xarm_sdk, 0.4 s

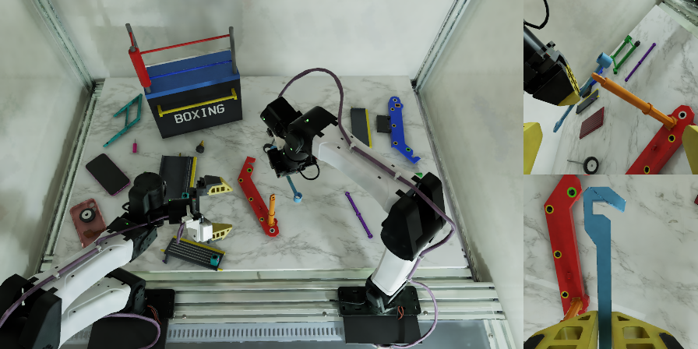R 291 -74 174, 22 12 -97, 34 -94 -3, 7. L 177 65 188, 13 -98 -16, -64 5 -77, 92. Camera -170 -5 946, 50 -1 -87, -1 -100 1
right.set_servo_cartesian([291.1, -74.0, 174.5, -177.9, -14.4, 19.6])
right.set_gripper_position(63)
left.set_servo_cartesian([177.4, 65.3, 187.8, -101.9, -38.0, -165.3])
left.set_gripper_position(837)

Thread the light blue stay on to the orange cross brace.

right.set_servo_cartesian([286.4, -22.9, 221.4, -179.9, -11.7, 21.7])
right.set_gripper_position(0)
left.set_servo_cartesian([182.6, 66.5, 188.0, -100.7, -36.2, -163.6])
left.set_gripper_position(842)
